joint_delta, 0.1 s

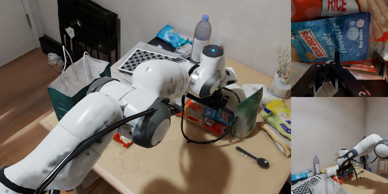R joints 1 70 0 -57 -1 141 -2, 833 -1 35, 25 -2 -97, -6 100 -4, 57. Camera -8 -330 971, 54 44 -72, 64 -77 0

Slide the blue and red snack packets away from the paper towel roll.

R497430502354500585494501
